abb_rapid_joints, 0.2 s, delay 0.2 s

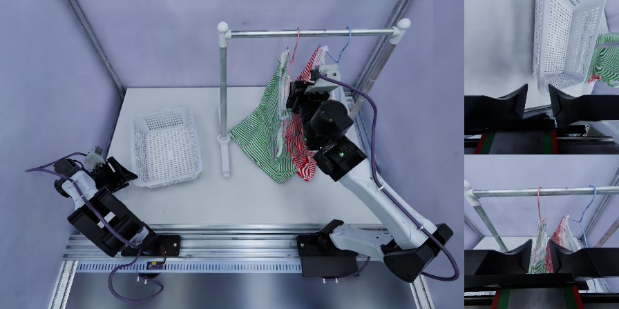R joints 36 63 68 2 33 -3, 339 -171 450, 99 6 12, 6 -100 -1, 39. L joints 50 74 44 -45 44 15, 218 398 113, 66 -29 -70, 26 -78 57, 48. Camera -175 3 951, 51 2 -86, 0 -100 -2
T_ROB_R: MoveAbsJ [35.8,62.9,68.5,1.7,32.7,-3.4], vmax, fine, tool0;
T_ROB_R: g_MoveTo 38.9;
T_ROB_L: MoveAbsJ [50.2,73.5,43.7,-44.6,43.5,15.2], vmax, fine, tool0;
T_ROB_L: g_MoveTo 48.5;

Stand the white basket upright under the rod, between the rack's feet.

T_ROB_R: MoveAbsJ [32.9,65.0,67.9,8.4,27.9,-5.5], vmax, fine, tool0;
T_ROB_R: g_MoveTo 38.7;
T_ROB_L: MoveAbsJ [50.6,73.0,45.2,-44.8,45.9,16.3], vmax, fine, tool0;
T_ROB_L: g_MoveTo 48.0;
